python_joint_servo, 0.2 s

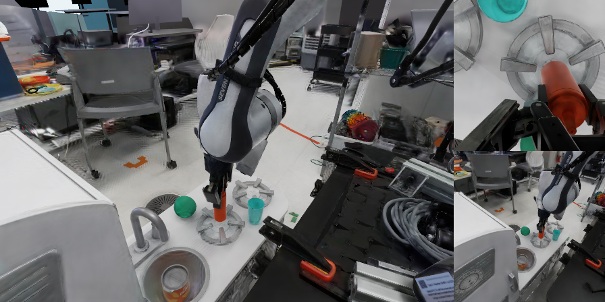R joints -1 61 0 -105 -5 167 -17, 579 -7 104, 1 -1 -100, -35 94 -1, 34. Camera 240 375 568, 54 -66 -52, -77 -63 0
arm.servo_j([-0.024, 1.071, -0.001, -1.831, -0.082, 2.914, -0.297])
arm.gripper.move(0.034)

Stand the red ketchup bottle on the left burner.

arm.servo_j([-0.036, 1.078, 0.010, -1.823, -0.085, 2.908, -0.309])
arm.gripper.move(0.001)
